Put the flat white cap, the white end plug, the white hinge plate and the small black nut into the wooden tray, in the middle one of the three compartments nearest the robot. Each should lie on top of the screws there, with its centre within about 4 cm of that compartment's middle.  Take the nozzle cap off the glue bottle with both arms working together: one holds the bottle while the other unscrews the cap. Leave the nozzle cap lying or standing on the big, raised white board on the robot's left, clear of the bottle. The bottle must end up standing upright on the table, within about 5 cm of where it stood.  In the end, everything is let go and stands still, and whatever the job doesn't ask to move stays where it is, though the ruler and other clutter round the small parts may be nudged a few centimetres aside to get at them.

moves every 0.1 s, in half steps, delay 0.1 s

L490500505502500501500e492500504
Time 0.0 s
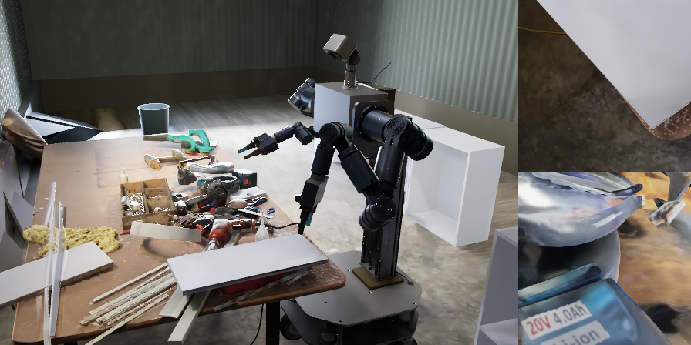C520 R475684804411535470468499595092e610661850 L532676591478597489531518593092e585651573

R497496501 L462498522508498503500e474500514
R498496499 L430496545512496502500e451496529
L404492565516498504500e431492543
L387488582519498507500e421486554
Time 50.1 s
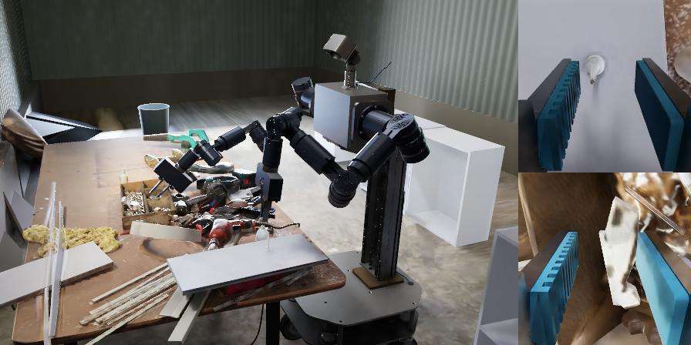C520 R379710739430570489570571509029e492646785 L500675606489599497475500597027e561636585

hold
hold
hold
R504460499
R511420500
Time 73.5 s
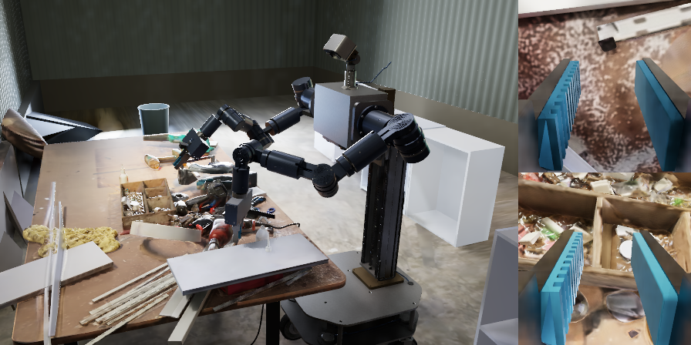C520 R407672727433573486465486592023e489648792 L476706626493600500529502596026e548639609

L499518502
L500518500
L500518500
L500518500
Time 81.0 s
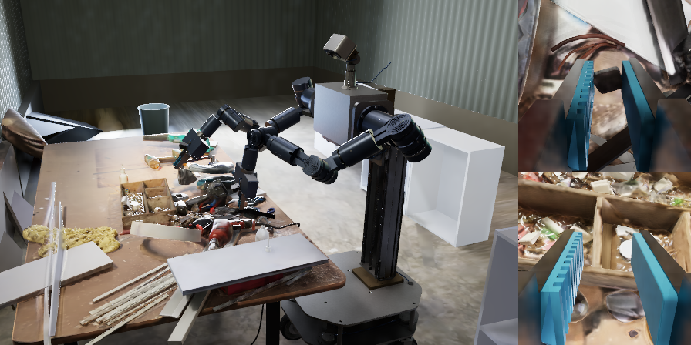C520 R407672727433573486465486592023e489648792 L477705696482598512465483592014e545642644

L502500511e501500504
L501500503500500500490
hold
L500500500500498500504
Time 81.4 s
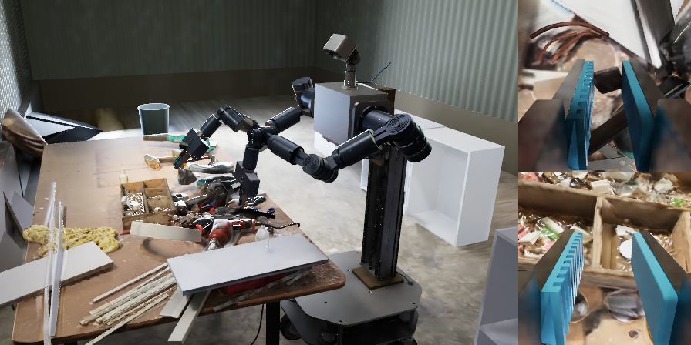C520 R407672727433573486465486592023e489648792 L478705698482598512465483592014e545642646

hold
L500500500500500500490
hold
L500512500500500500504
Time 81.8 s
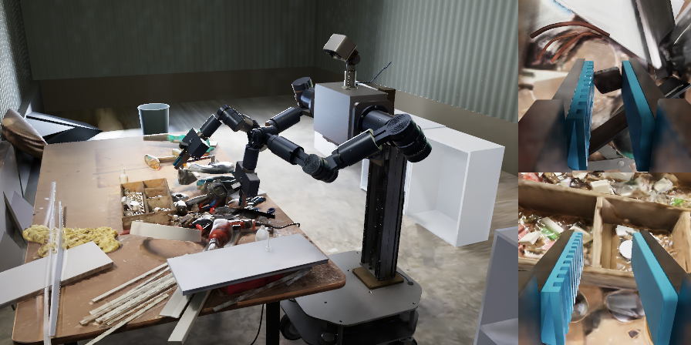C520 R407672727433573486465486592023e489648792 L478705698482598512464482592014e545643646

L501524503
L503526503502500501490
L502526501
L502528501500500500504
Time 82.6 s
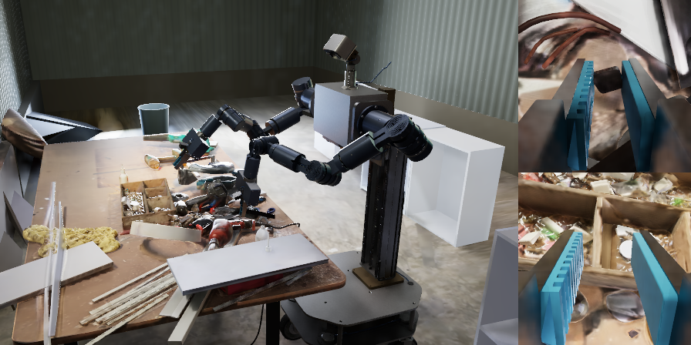C520 R407672727433573486465486592023e489648792 L478717699482598512464482592014e548649648

L502516501
L502514501500500500490
L502524501
L502524501500500500504
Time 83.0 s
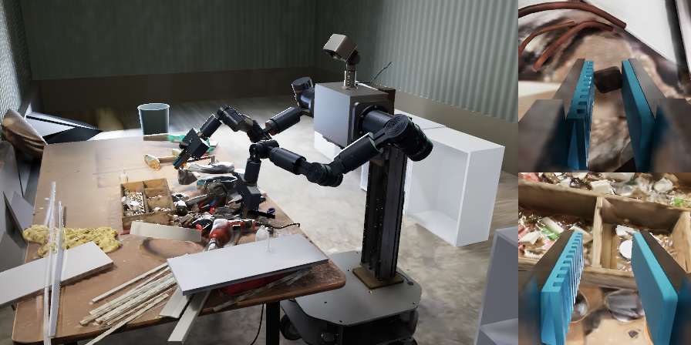C520 R407672727433573486465486592023e489648792 L479721699482598513464482592014e549651649

L502516501
L502510501500500500490e509512510
L500504500500500500514e507510509
L500500500500500500510
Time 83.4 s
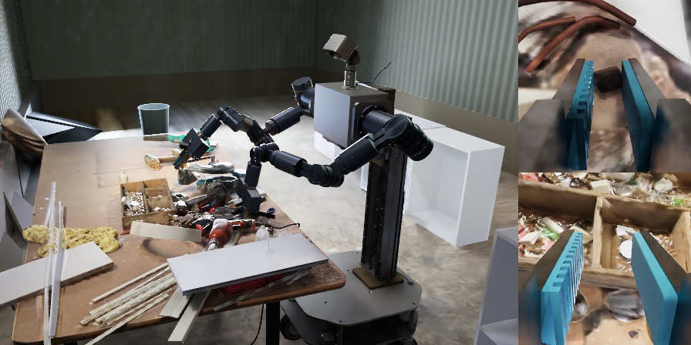C520 R407672727433573486465486592023e489648792 L479723700481597513465481592021e550652650

hold
hold
hold
hold
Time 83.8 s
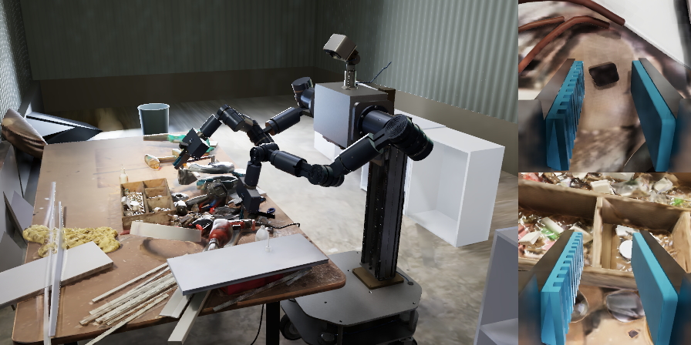C520 R407672727433573486465486592023e489648792 L479723700481597513466481592023e550652649

hold
L502454494
L503404486
L509400463
L515406446499500504500
L524422428
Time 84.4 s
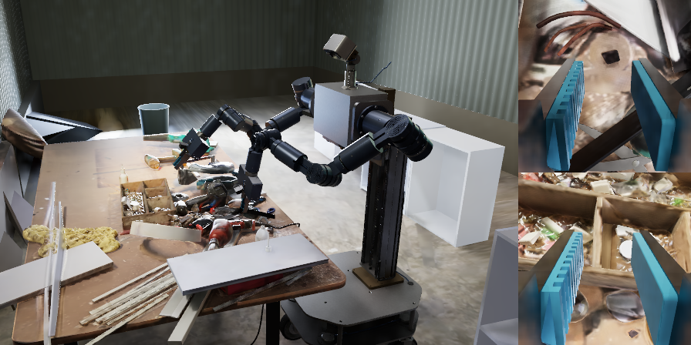C520 R407672727433573486465486592023e489648792 L481703693481597512466482592023e549651643

L531436415501498504500
L530438411
L530436413501500504500e504500431
L530438411e504496431
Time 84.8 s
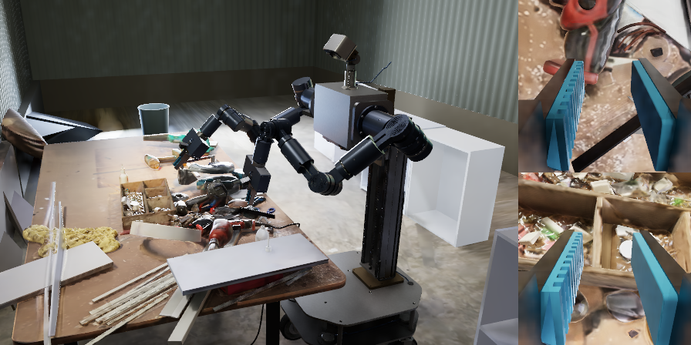C520 R407672727433573486465486592023e489648792 L488688674478597513466480592023e550653630

L532438412499500504500
L532436412
L530438411499500504500
L516466450
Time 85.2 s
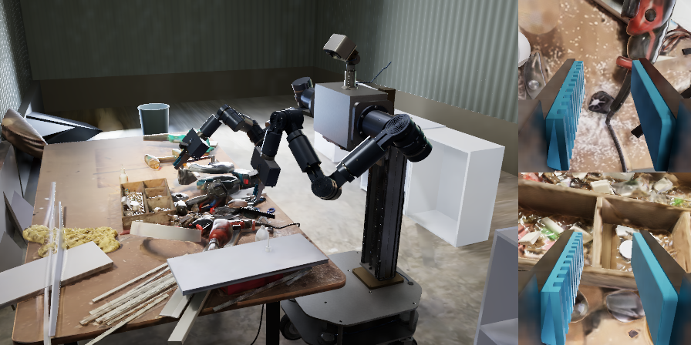C520 R407672727433573486465486592023e489648792 L495675655475596512466480592023e550651619

L504494489e501492479
Le499492485
hold
hold
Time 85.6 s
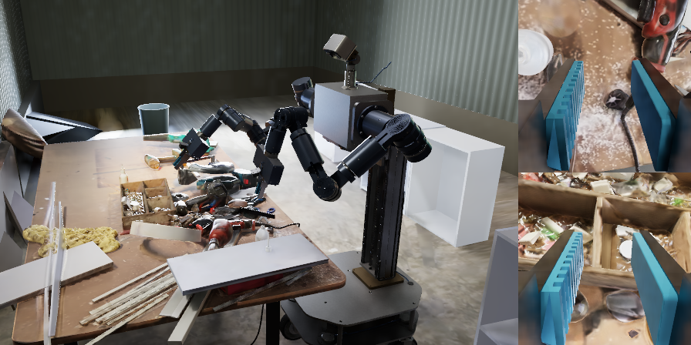C520 R407672727433573486465486592023e489647791 L495674653475596512466480592023e551650615

hold
R530506477498498495500e505500493
R609520423494494483500e517500470
R700532377491488471500e533502444
R762534370495482466500e547500430
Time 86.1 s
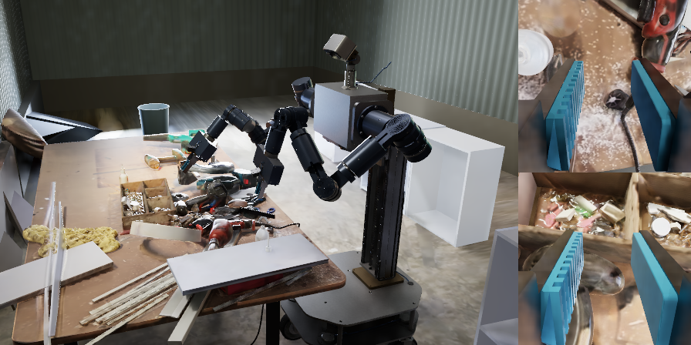C520 R430676713443580480461494592023e493647785 L495674653475596512466480592023e551650615

R775534400504482465500e551498429
R736524441510484474500e548494439
R649512476507488486500e533498463
R558504493503494497500e513500488
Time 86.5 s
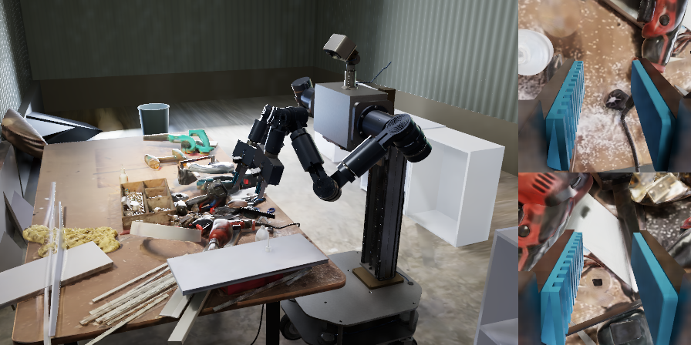C520 R478681698462590478450500586023e501647774 L495674653475596512466480592023e551650615

R511500500
hold
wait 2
R501508498503500497500e501498498
R501528496507500492500e502494494
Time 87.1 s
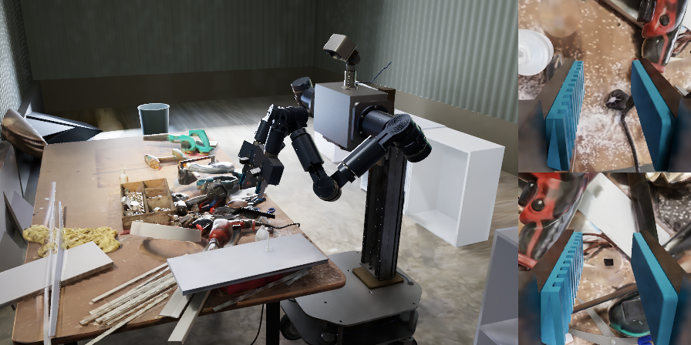C520 R479682698462590480450499587023e502647773 L495674653475596512466480592023e551650615

R503552499514500486500e503490492
R506570500516500478500e505486487
R508576503516502474500e505484485
R506576506516504474500e506480483
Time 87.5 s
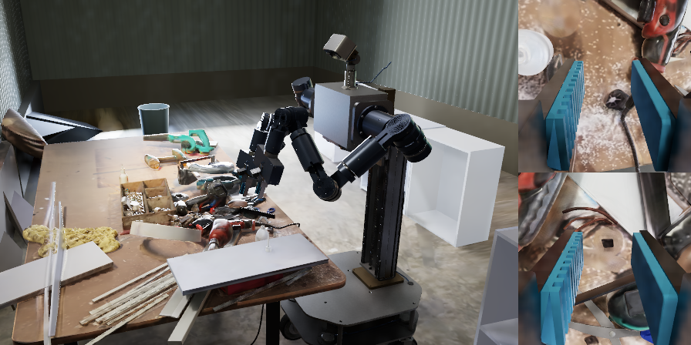C520 R480696699477597491450497587023e503644770 L495674653475596512466480592023e551650615

R503570510514508473500e508480484
R504554508508510477500e507484486
R502540507504510482500e505490491
R501522504502506490500e501494496
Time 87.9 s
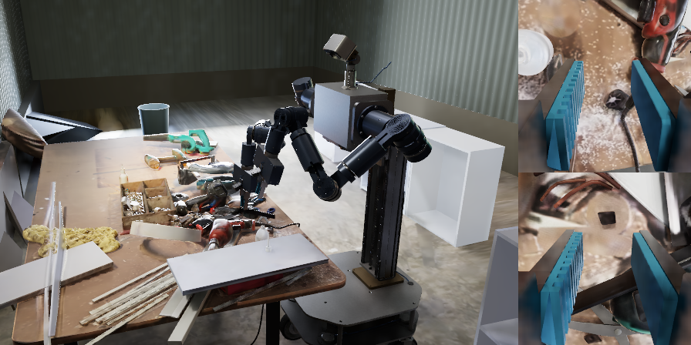C520 R481709700494600499455498589023e504641767 L495674653475596512466480592023e551650615

R502506501e500498500
hold
hold
hold
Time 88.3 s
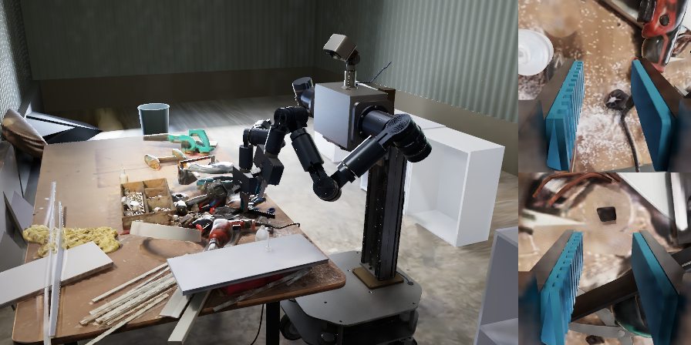C520 R481710700495600499456499590023e504640767 L495674653475596512466480592023e551650615

hold
R498508499
R497516501
R500518500
R498518499
R498518499
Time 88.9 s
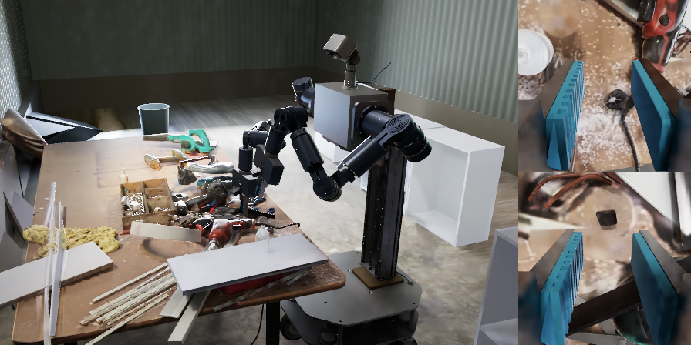C520 R481713700495600499456499590023e505641767 L495674653475596512466480592023e551650615

R498518499
R498518499
R500518500
R501518498
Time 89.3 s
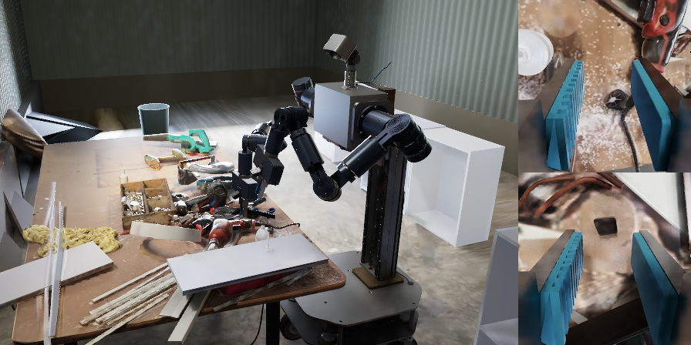C520 R480717700495600499457499590023e506642766 L495674653475596512466480592023e551650615

R501516498
R500510500
R500508500
R500508500
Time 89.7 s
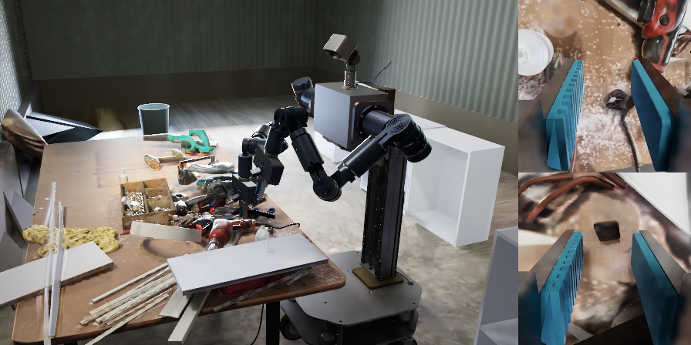C520 R480719700495600499457499590023e507643766 L495674653475596512466480592023e551650615

R500508500
R500506500
R500506500
R500506500
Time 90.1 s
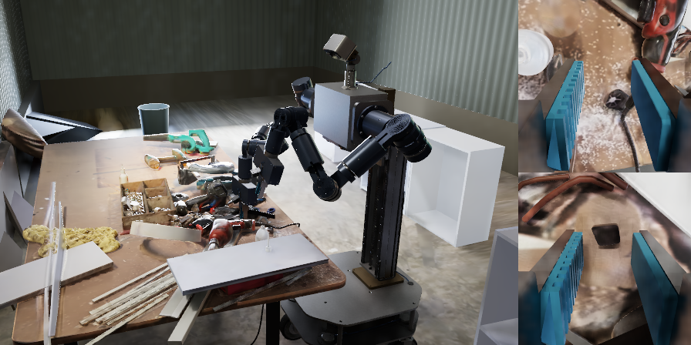C520 R480721700495600499457499590023e508644766 L495674653475596512466480592023e551650615

R500506500
R498506499
R501506498
R501504498
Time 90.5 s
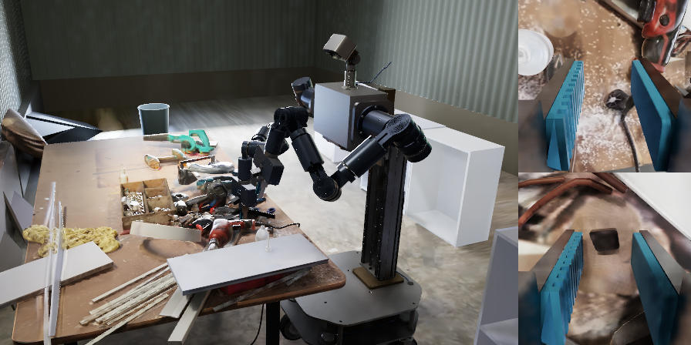C520 R480722700495600499457499590023e508644766 L495674653475596512466480592023e551650615

R500504500
R500504500
R500504500
R500504500
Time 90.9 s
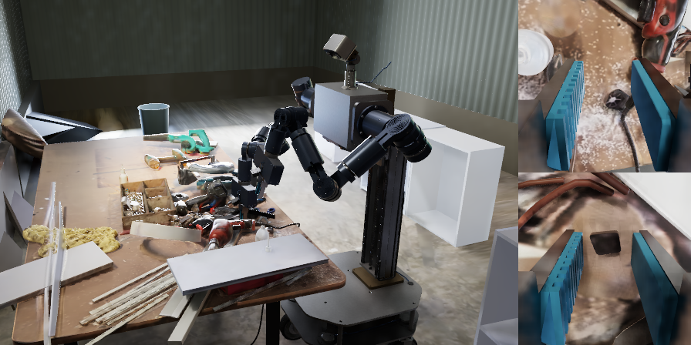C520 R480723700495600499457499590023e509644765 L495674653475596512466480592023e551650615

R500504500
R501504498
hold
R500502500
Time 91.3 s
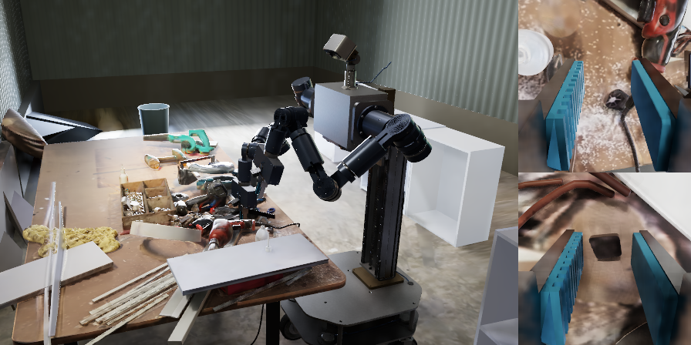C520 R480724700495600499456499590023e509644765 L495674653475596512466480592023e551650615

R500504500
R500500500
R500500500
hold
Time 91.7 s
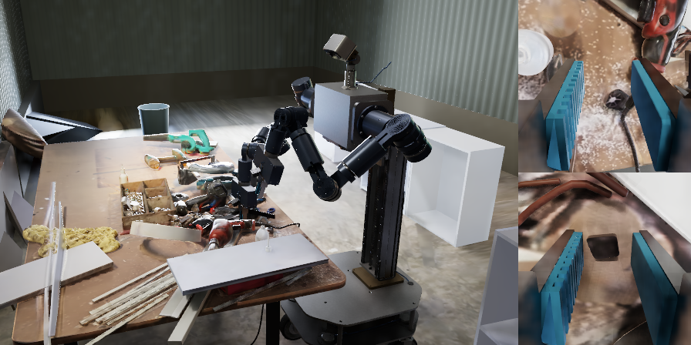C520 R480724700495600499456499590023e509644765 L495674653475596512466480592023e551650615

hold
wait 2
R503502497
R506502496
R503500497502500501485
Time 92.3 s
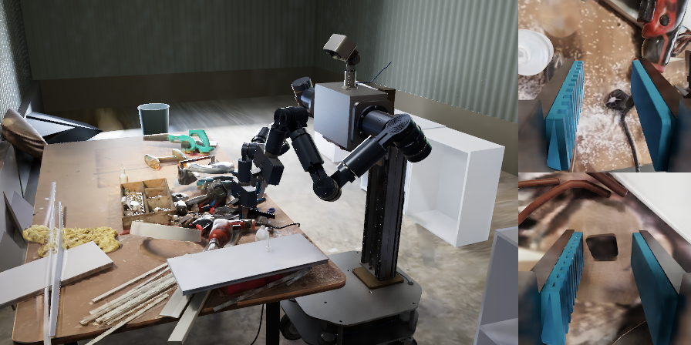C520 R480724700495600499456499590023e509644765 L495674653475596512466480592023e551650615

R501502498500500500485
R502500501500500500495
hold
hold
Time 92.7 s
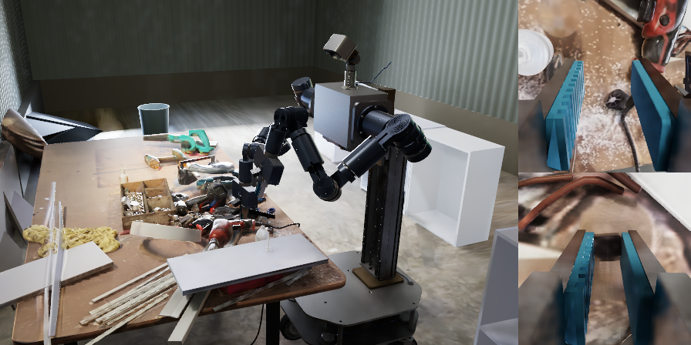C520 R480724699495600499456499590013e509644765 L495674653475596512466480592023e551650615

R500484500500500500504
R502466501
R503438503
R503414503
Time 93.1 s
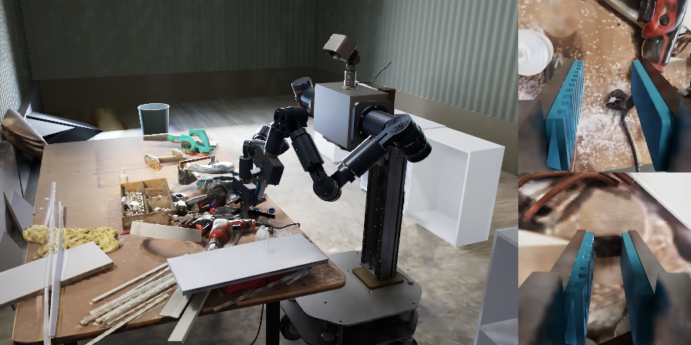C520 R481717700495600499456498590013e507642766 L495674653475596512466480592023e551650615

R495406502
R489404500497498503500
R475412499483500511500
R464422500473500516500
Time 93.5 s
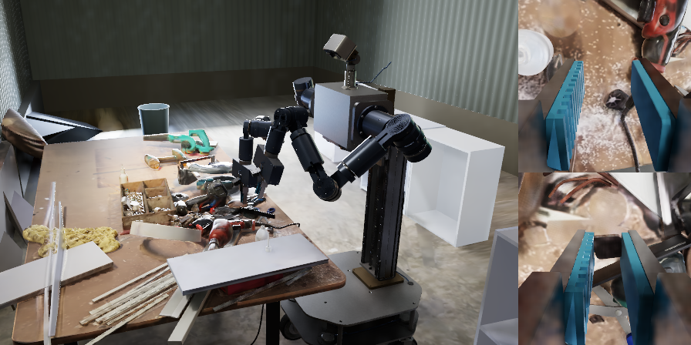C520 R479696699491599493456503590013e500638770 L495674653475596512466480592023e551650615

R454428503472500518500
R452426502472500518500
R452428502472500518500e484528537
R451426501472500518500e493532530
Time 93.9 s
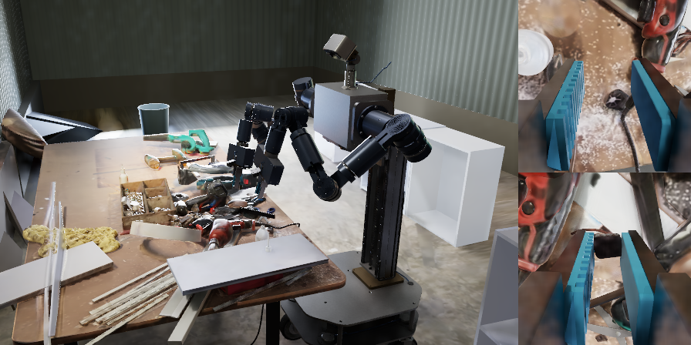C520 R469680700478593472454516588013e493641780 L495674653475596512466480592023e551650615

R474460501484502509500
R494492500
hold
hold
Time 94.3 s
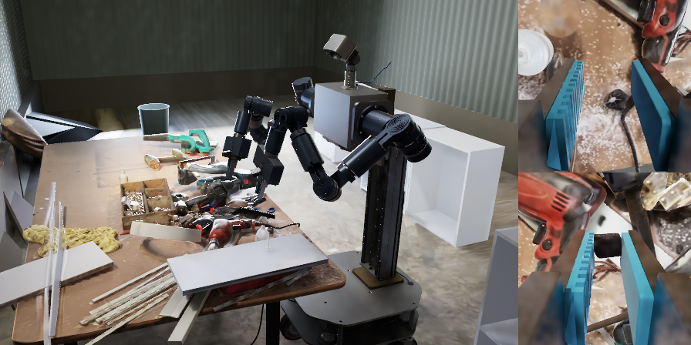C520 R465675700475590465454520587013e492644783 L495674653475596512466480592023e551650615

hold
R487502500e499500502
R451508501499504504500e495500507
R404518507498508510500e490502516
R362528522499510515500e488504521
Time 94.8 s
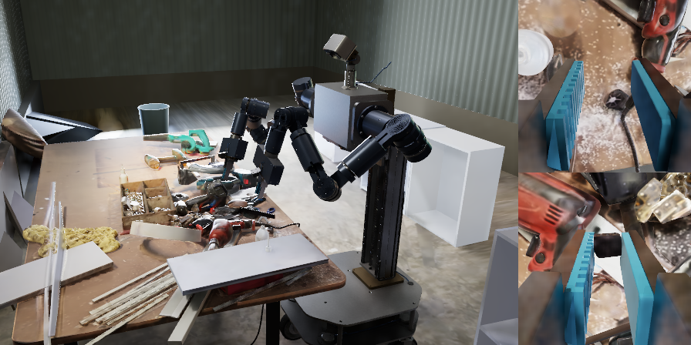C520 R455678700471589466456519588013e491645784 L495674653475596512466480592023e551650615

R333536543501512520500e486506527
R316542567504512523500e485506531
R312548595510510525500e484506532
R323546612514508526500e486506531
